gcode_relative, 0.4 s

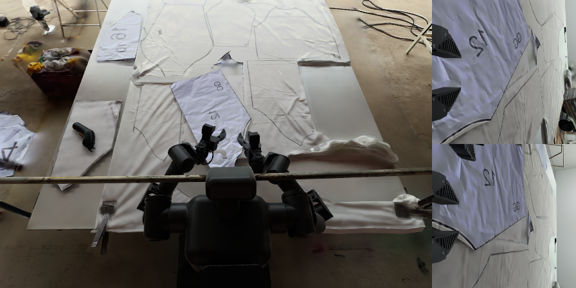R 503 -121 78, 88 16 -44, 18 -98 0, 39. L 536 20 76, 82 -31 -48, -36 -93 -1, 44. Camera -194 37 1166, 51 0 -86, -1 -100 0

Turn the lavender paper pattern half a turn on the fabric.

T1 G91 G1 X13.6 Y-44.0 Z0.0 A-0.1 B0.4 C-2.5 S44.2
T2 G91 G1 X-7.3 Y-37.7 Z-2.1 A-0.1 B0.0 C-0.6 S45.0
